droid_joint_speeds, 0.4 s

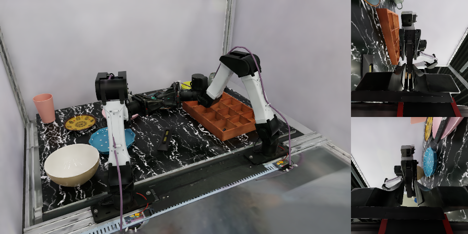R joints 21 119 53 65 -48 90, 377 4 153, 36 93 -1, 0 -1 -100, 29. L joints -17 116 47 68 57 -91, 351 28 155, 27 -96 0, 1 0 100, 16. Camera -633 421 705, 78 -37 -51, -44 -90 0

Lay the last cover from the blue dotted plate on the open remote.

[0.00, 0.00, 0.01, 0.01, 0.00, 0.00, 0.98, 0.00, 0.00, 0.00, -0.01, 0.00, 0.01, 0.95]
